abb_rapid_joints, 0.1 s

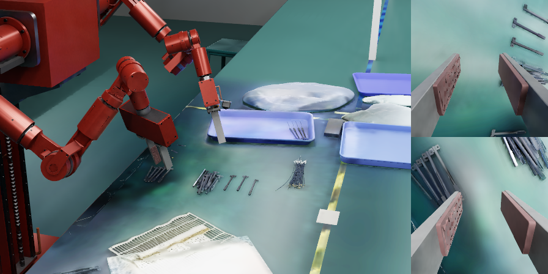R joints 144 -91 -108 -91 35 124 -23, 387 -137 78, 17 30 -94, 87 -49 0, 37. L joints -138 -91 159 -93 -30 86 -94, 493 69 74, 35 -29 -89, 23 -89 38, 37. Camera 970 -1670 831, -27 88 -39, 96 29 0
T_ROB_R: MoveAbsJ [143.9,-90.9,-107.8,-91.0,34.9,123.7,-22.5], vmax, fine, tool0;
T_ROB_R: g_MoveTo 37.1;
T_ROB_L: MoveAbsJ [-137.7,-90.7,159.4,-92.7,-29.5,85.9,-94.1], vmax, fine, tool0;
T_ROB_L: g_MoveTo 37.2;

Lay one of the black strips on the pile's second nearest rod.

T_ROB_R: MoveAbsJ [145.0,-91.7,-107.6,-90.9,34.9,125.0,-21.8], vmax, fine, tool0;
T_ROB_R: g_MoveTo 36.8;
T_ROB_L: MoveAbsJ [-137.6,-84.8,163.6,-101.1,-28.8,85.9,-84.1], vmax, fine, tool0;
T_ROB_L: g_MoveTo 37.1;
